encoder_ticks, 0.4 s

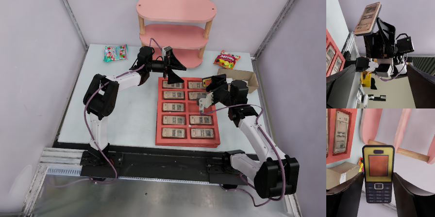R joints 10 59 39 -6 -22 -101, 343 -207 223, 75 53 -40, 32 24 92, 49. L joints -26 117 80 33 64 -88, 361 -58 254, 0 -100 -2, 1 -2 100, 86. Camera -199 10 946, 47 1 -88, 6 -100 2
2165,2721,2490,1982,1794,898,49,1747,3374,2953,2429,2772,1050,86

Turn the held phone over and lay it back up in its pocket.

2168,2686,2298,2410,1605,1015,5,1713,3424,3016,2424,2722,1029,86
